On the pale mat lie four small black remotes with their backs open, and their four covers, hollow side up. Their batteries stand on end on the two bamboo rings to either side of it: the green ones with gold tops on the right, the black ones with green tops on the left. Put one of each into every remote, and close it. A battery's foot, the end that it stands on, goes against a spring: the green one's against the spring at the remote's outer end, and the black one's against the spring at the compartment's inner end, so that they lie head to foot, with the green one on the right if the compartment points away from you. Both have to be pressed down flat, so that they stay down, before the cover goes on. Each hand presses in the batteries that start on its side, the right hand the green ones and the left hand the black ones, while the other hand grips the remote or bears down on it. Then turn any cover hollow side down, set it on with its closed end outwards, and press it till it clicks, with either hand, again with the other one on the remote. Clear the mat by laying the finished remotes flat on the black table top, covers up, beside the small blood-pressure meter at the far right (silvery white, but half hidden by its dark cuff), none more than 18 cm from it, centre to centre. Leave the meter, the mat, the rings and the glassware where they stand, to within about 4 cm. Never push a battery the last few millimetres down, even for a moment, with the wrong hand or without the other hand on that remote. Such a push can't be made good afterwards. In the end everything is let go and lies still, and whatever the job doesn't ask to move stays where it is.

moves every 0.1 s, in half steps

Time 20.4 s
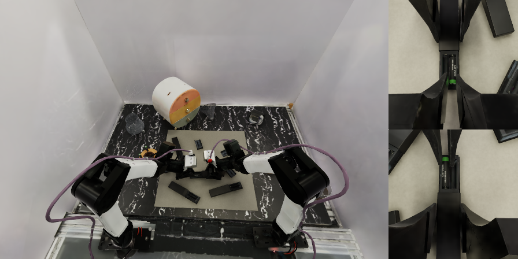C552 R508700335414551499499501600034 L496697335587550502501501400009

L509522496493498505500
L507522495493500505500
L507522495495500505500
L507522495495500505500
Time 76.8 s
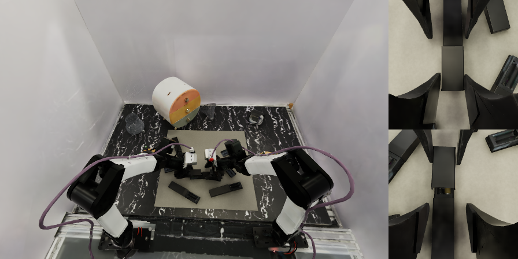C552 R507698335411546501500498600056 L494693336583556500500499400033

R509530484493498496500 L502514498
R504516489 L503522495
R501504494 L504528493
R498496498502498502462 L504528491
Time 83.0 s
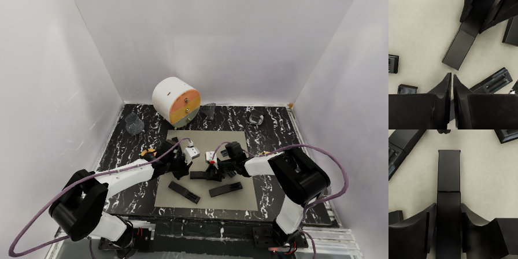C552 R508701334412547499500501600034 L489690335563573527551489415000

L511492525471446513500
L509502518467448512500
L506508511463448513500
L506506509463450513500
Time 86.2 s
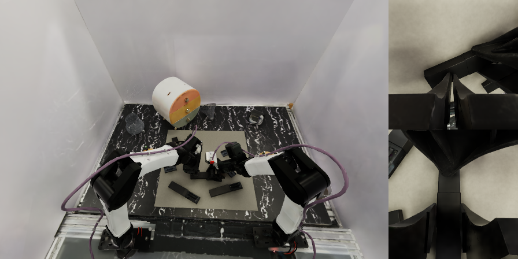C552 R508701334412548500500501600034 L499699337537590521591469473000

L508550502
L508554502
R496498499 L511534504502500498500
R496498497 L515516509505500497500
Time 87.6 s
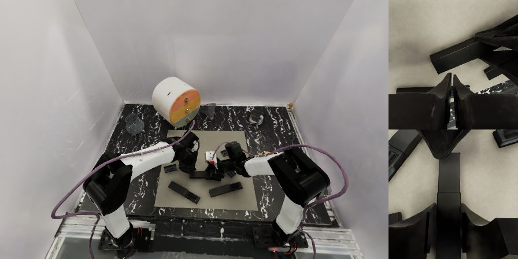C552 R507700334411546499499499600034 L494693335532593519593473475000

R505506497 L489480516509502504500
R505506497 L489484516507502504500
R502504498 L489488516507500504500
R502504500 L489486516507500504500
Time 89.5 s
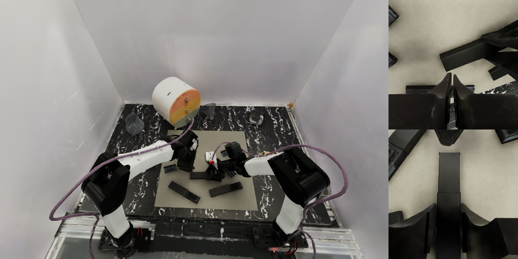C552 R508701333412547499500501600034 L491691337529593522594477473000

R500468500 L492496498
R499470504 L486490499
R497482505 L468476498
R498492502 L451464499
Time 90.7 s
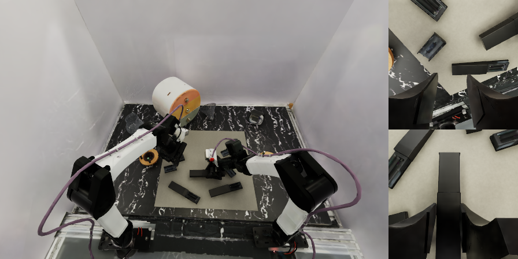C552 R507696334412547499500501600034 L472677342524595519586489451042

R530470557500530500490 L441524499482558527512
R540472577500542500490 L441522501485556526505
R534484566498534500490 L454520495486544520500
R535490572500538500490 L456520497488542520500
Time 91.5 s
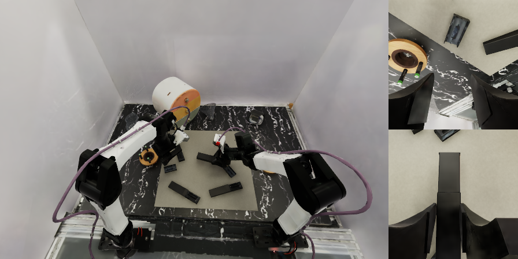C552 R517690352417548528533502594034 L459677345510599507557500418054

R534504584504540503490 L457518502488534520500
R539508589504542501490 L455518503488538520500
R543506594504546501490 L452518505487540522500
R536502585504540501490 L456518504486534520500
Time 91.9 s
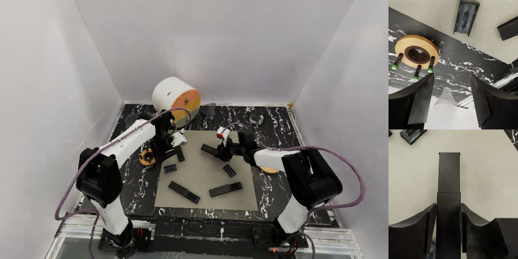C552 R521690361423548541548502588034 L454677347504600505544503410054

R541502592506544501490 L454518505486536522500
R546502595506546501490 L450518504486540522500
R540504585506540501490 L457518502488534520500
R545504591506544501490 L453520501486536522500
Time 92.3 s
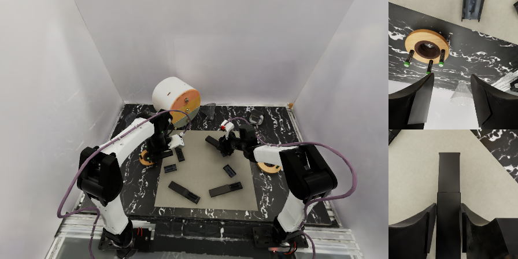C552 R527690373433549556565502576034 L448676349496600504526505403054

R548502595506548501490 L451522500486538522500
R543502584506542501490 L456522497484534519500
R549502591506546501490 L458530496484530519500
R553502594506548501490 L461536492484528519500
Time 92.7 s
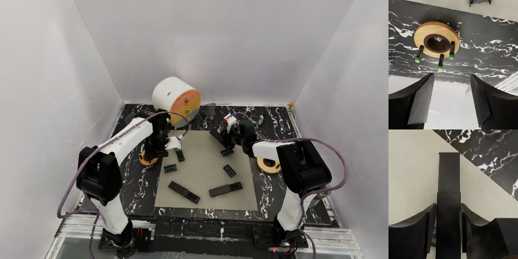C552 R531690384445549568578502562034 L443676352490599506510507401054

R548502585506544501490 L467538489484522517500
R552504588506546501490 L473548484483516513500
R556504589506548501490 L478552489486510509500
R551506581506544501490 L484552491486506507500
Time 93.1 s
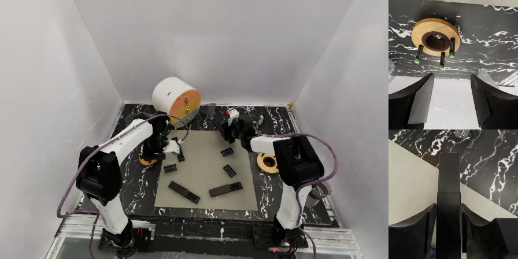C552 R535689394456548576587502549034 L441677351486599504502504400054

R557510585504548499490 L487554491489502506500
R561514583502550498490 L491558492489502506500
R555514574500544498490 L490560490489500506500
R559520575500548500490 L489560492487500506500
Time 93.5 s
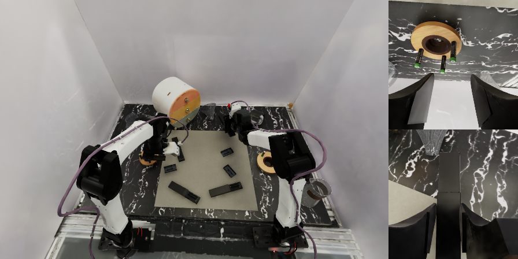C552 R541688407473546584595501530034 L440681352486599504500504400054

R564526576498550500490 L491560492489498506500
R558528567500546500490 L491556492489498504500
R564532570498548498490 L492554490489498504500
R568534570498552498490 L492552490489498504500
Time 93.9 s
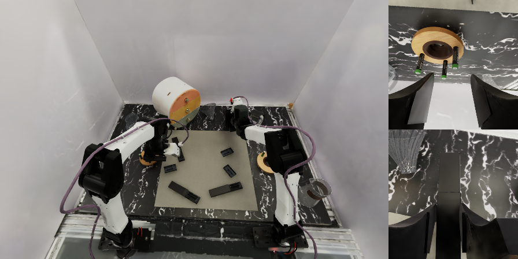C552 R545689416486546588599502515034 L441684353486599505500505400054

R561530563498546498490 L492548488489498504500
R561530561500546498490 L491548486487498506500
R562536549498542498490 L489546484487498506500
R558534548498540498490 L489544484487498506500
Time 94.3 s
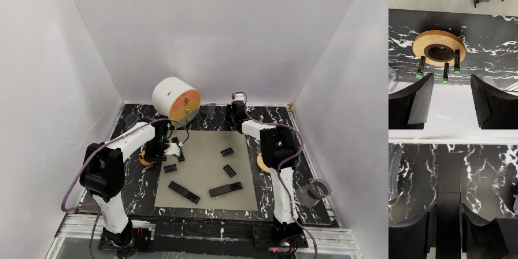C552 R551690427503546589600502495034 L441685354486599505500505400054

R553540541498536498490 L489542484487498506500
R547544530496532497490 L489540482487498506500
R542544523496528497490 L489540482487498506500
R536544513498522498490 L489538482487498506500
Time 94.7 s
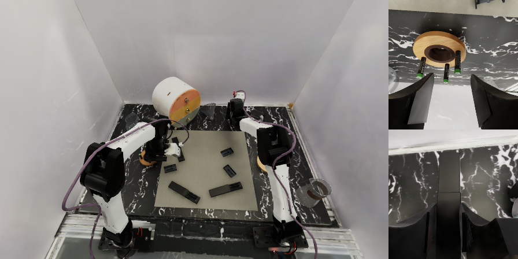C552 R554693432512547587599502485034 L441686354486599505500505400054

R533542507499516496490 L489538482487498506500
R530540504501514496490 L489532482489498504500
R527536505501512496490 L492520488493498503500
R527538505501512496490 L497504495
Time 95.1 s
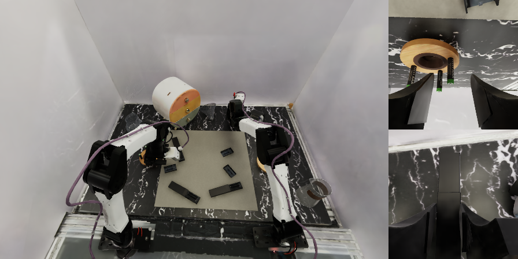C552 R555696432514548587599502483034 L439691351483599499500499400054

R525540507503510496490
R525534507503510496490
R525526507505510497490
R525520509505510497490
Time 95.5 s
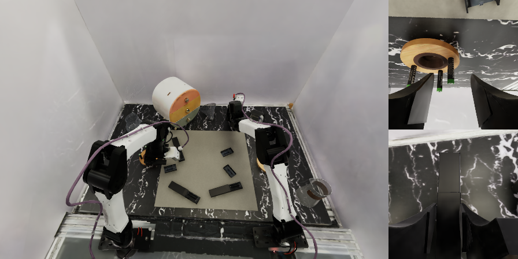C552 R555699432514549586598501483034 L439691351483599499500499400054

R525516509507510497490
R525516509507510497490
R525518509507510497490
R523518507505510497490
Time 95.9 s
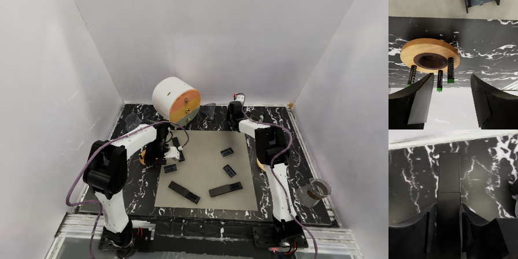C552 R556699433517547586598501481034 L439691351483599499500499400054

R516516503502506498490
R506508499
hold
R496498497
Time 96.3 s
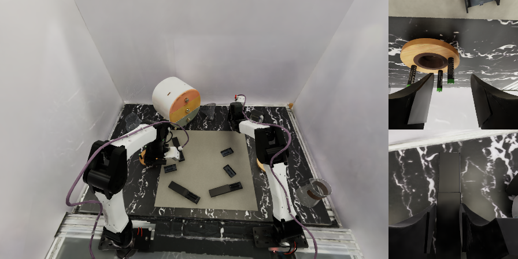C552 R558700434519546587598501478034 L439691351483599499500499400054

R497502495
R497504495
R497502495
R496500497
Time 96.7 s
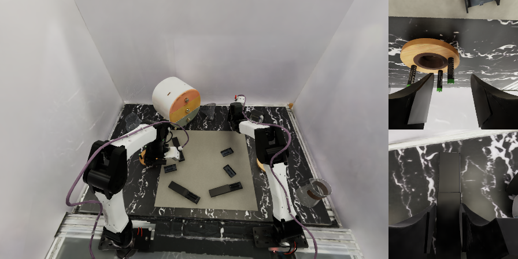C552 R558701433519546587598501478034 L439691351483599499500499400054

R496500497
R496498497
R496498499
R496496499
R496496499
R496480499500500500517
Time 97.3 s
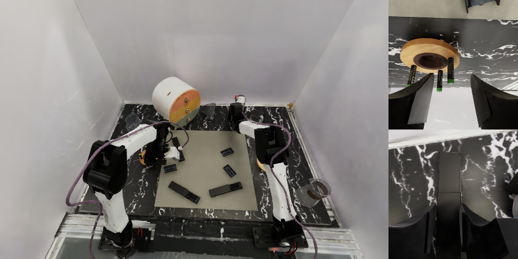C552 R558701433519547586598501478034 L439691351483599499500499400054

R496464499500500500517
R498466500500500500516 L499498504
R500464500 L499498506
R500462502 L501498506502502500500
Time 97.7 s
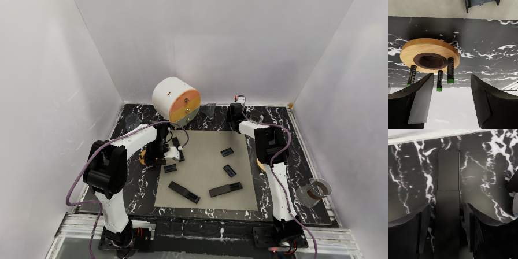C552 R559702432519548585598500478050 L439691351483599499500499400054

R499460504 L500498508
R499458506 L500498508
R499460506 L501498506
R499462506 L501498506
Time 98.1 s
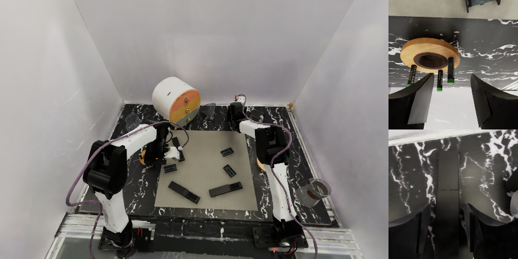C552 R559700432519548585598500478050 L439691351483599499500499400054

R499468506 L501498506
R499482506 L501498506502500500460
R499494504 L501500504502500500460
L500502502500500500460
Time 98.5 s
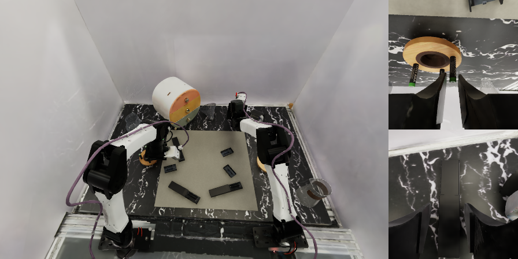C552 R558696433519546587598501478050 L439690352483599500500500400013

R500508500 L500502500500500500485
R500506500 L500502500500500500492
R500506500 L500502500500500500492
R500508500 L500502500500500500492
R498500498 L501486504504500499492
R495494495 L504470509507500497492
R494478489 L502452509507500497492
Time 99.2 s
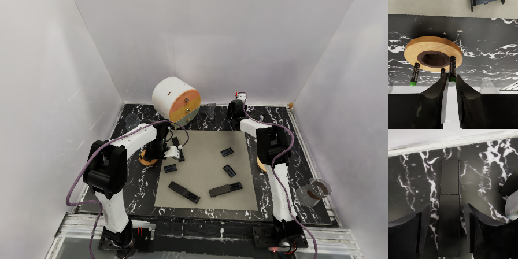C552 R558696433519547586598501478050 L439690353483599501500501400009

R491460482 L503438505505500497492
R489448461495506505500 L501430494502500492492
R485442440492510509500 L500428480499502485492
R483464413483516513500 L500444469496502479492
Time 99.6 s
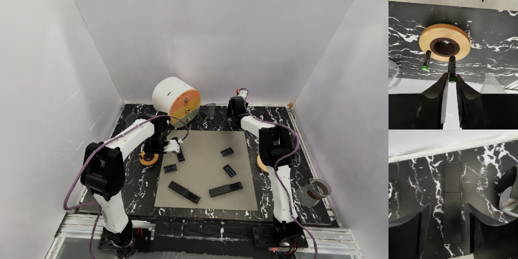C552 R557687430519547586597504476050 L440681356487599506501506400009

R482498396476522516500 L503460462494502470492
R487528400473522515500 L509476463492504470492
R490548394468524516506 L515488464491506466492
R494554389468526516506 L520496463489506461492
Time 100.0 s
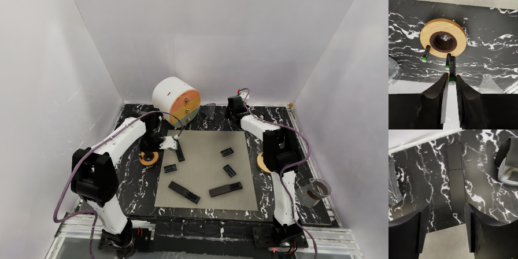C552 R552683418522556580594511467054 L440676354499600507502507400009

R496548385468528516500 L520500461490506459492
R493538382470528517500 L522500460490506457492
R490530384472530517500 L526498462492508456492
R492532384470530517500 L529496465495508454492
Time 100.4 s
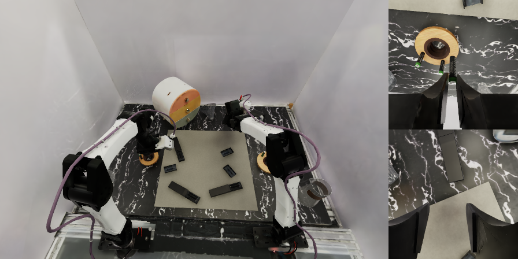C552 R549684404524566571588516456056 L441675350516599505503504400009

R495538381468530516500 L531496469495508452492
R498542377466530516500 L532496472497508453492
R498546375466530516500 L534496474497508453492
R496544375466528516500 L536494472498508451492
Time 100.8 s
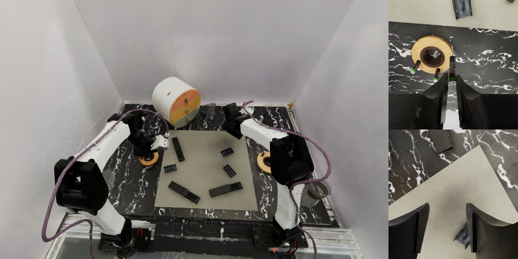C552 R547685392525574562581519445056 L442674348531595503503503400009

R492542374466528516500 L538492475500508449492
R490540374466526518500 L538490475500508449492
R489540371464526517500 L538490475501508451492
R489542369464526519500 L537488477501508451492
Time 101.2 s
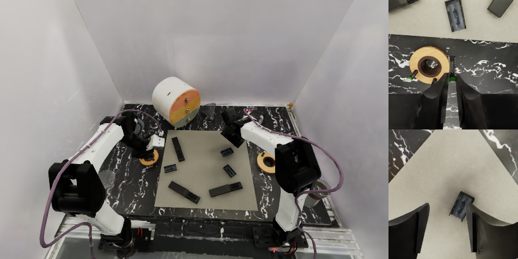C552 R544685376524583551570521432056 L444674346549587503503502400009

R489542369464526517500 L538488475501508451492
R490542367462526519500 L535490478499506455492
R490542367462526517500 L535492478498506459492
R490540367462526517500 L533494478498506461492
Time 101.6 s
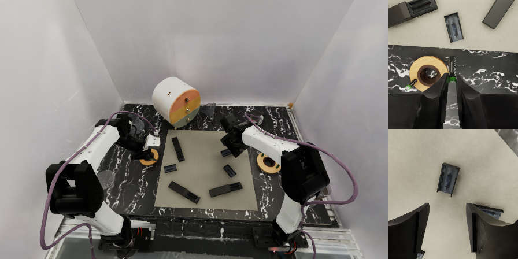C552 R541686364520589541561521424056 L445673345561580503502503400009

R490540365462526517500 L531498478496504469492
R490538365462526517500 L525498478495504475492
R492538368462526517500 L524498480494502480492
R492536368460528517500 L522498482495502483492
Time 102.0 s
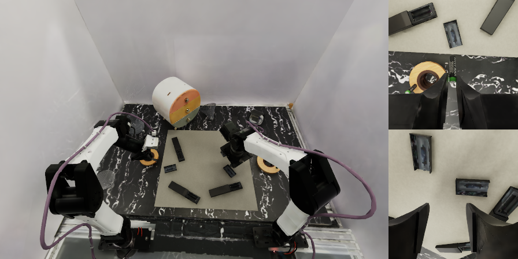C552 R537687348513595528548519414056 L447673344566575503501503400009

R492536366460528517500 L518500483495502485492
R492536366458526516500 L518500481494502487492
R499534394466520509500 L515498485494502489492
R501536402466518508500 L510496490496500491492
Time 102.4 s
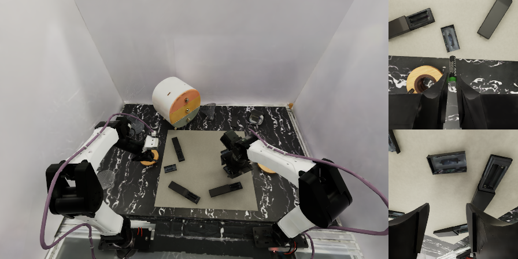C552 R534688335505598518537515408056 L449673343569572501500502400009

R503538411469516504500 L507496493497500493492
R506542407469514504500 L503498495
R505538413469512502500 L501500496
R508534428473510501500
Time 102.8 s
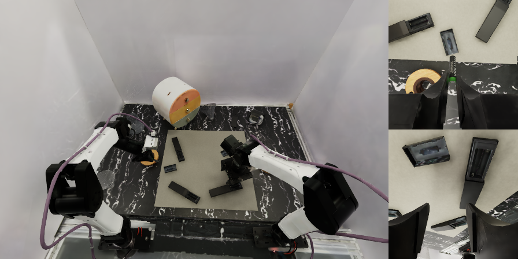C552 R532689328501599512531511405056 L450672342571570501500501400009

R510536437476508499500
R514540440476506497500
R514540442476506495500
R510540447478506496500
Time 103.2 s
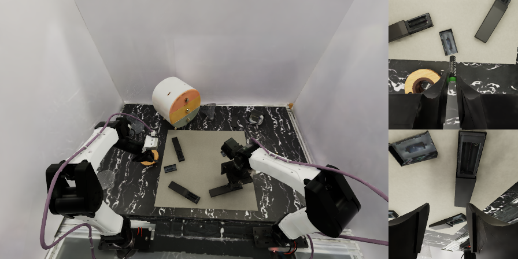C552 R532690324499600508527508404056 L450672342571570501500501400009

R510538449480504496500
R513540454480502496500
R514540460483502495500
R515538466485500495500
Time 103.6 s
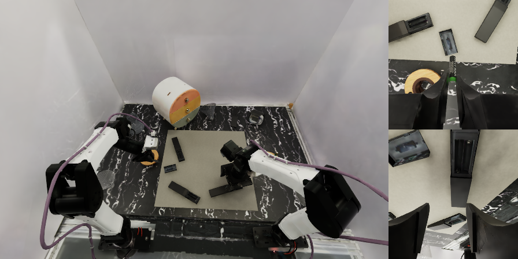C552 R531692322498600506526507404056 L450672342571570501500501400009

R515536466485500493500
R515534464483500493500
R517532465483500493500
R517532465483500493500
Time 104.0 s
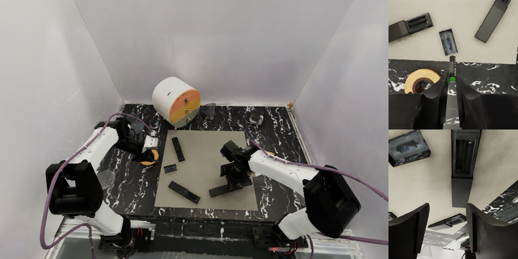C552 R531692322498600507525507404056 L450672342571570501500501400009

R517532465483500493500
R516528469485500493500
R511522476487500493500
R507514483491500496500
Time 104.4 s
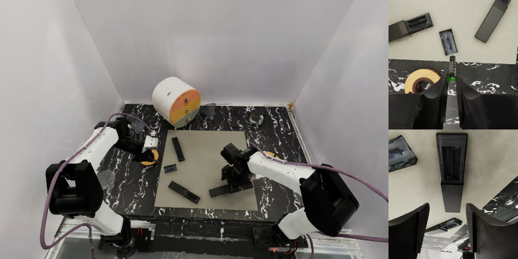C552 R533696319500600501525502403056 L450672342571570501500501400009

R504506491495500497500
R503502495
R503500496
hold
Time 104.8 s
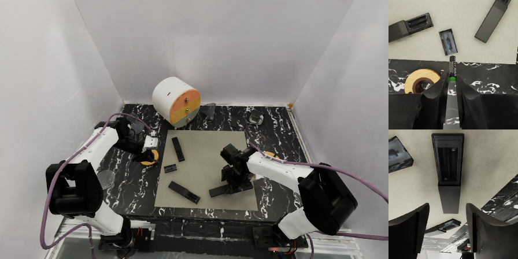C552 R533696318500600500525500403056 L450672342571570501500501400009

hold
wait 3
R502504502
R500510502
R500520502
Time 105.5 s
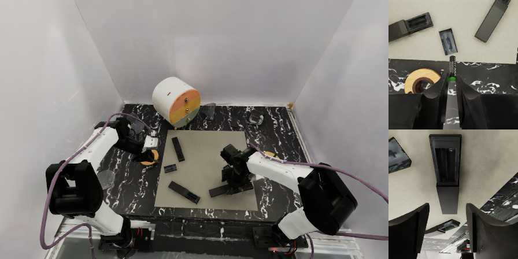C552 R533697318501600499525499403056 L449672342571570501500501400009

R500528502
R497524505
R492520511
R489516514507500504500
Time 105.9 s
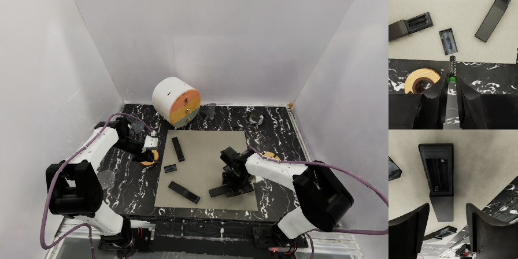C552 R534701316502600497525496403056 L449672342571570501500501400009

R489518512507500504500
R492518511505500503500
R493516513
R493512515505500503500
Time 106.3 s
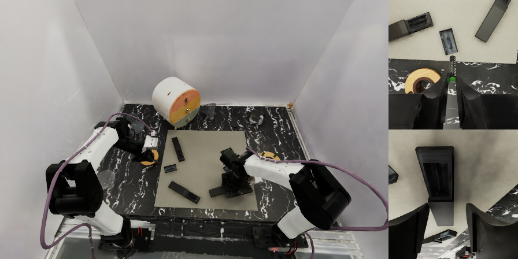C552 R534703316502600497525496403056 L449672342571570501500501400009

R493508513505500503500
R493504513
R496502511
R496502511
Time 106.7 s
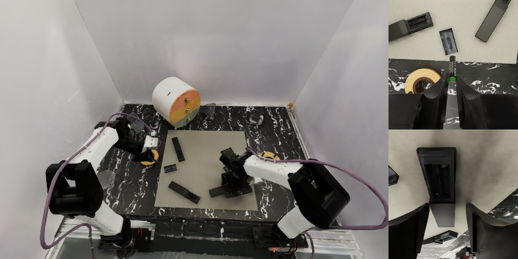C552 R533704317502600498525497403056 L449672342571570501500501400009

R496502509
R496502507
R499502506
R499500504
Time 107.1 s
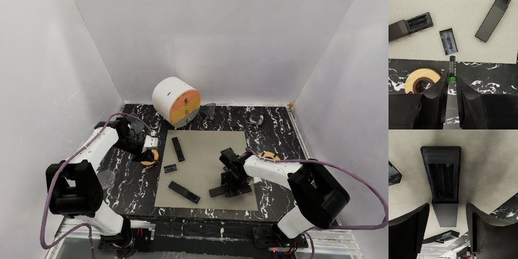C552 R533704317501600499526499403056 L449672342571570501500501400009

hold
R500496502
R500496502502500500462
R502496502502500500462
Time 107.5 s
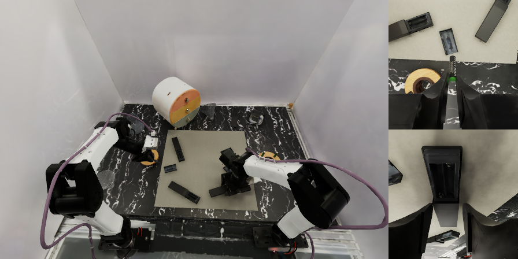C552 R533704318501600499526499403039 L449672342571570501500501400009

R502496502502500500473
R502498500502500500485
R500498500500498500485
R500496500502498500485
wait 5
R497488505
R494480511504500501490
